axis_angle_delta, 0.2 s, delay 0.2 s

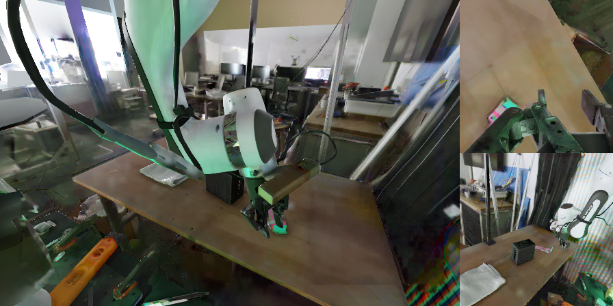R 409 -322 55, -1 -33 -95, -88 45 -15, 44. Camera 61 -374 435, 79 42 -45, 48 -88 3

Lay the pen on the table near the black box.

position: -10.9 3.9 0.8; rotation: 0.13 -0.10 -0.99 51.1
